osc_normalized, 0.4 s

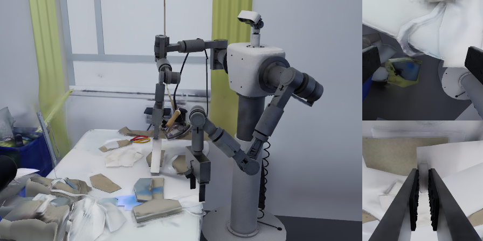R 512 -68 146, 11 -1 -99, 37 93 3, 8. L 479 422 87, -1 1 -100, -3 -100 -1, 94. Camera 978 1620 872, -32 -88 -34, -94 34 0

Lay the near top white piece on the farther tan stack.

[-0.041, -0.114, -0.093, -0.020, 0.001, -0.003, 1.00, 0.000, 0.000, 0.000, 0.000, 0.000, 0.000, -0.99]
